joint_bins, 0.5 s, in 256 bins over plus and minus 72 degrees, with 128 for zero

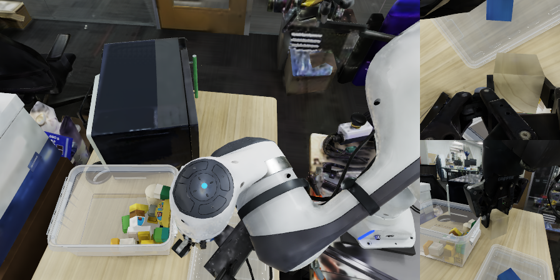R joints 23 -5 6 -131 -13 124 66, 457 203 230, 8 -19 -98, 49 86 -13, 53. Camera 396 413 849, 11 -59 -80, -98 -18 0

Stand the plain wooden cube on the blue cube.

129 132 133 113 125 145 140 37
